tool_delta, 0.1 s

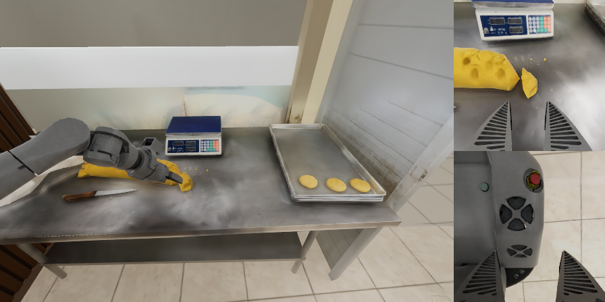R 254 1049 -77, 0 100 -2, 100 0 1, 119. L -220 528 524, 19 84 50, 98 -11 -19, 67. Base. Camera 647, 0 59 81, 100 0 0

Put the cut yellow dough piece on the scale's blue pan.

R500500500500500500499 L500500500500500500501 B509497500
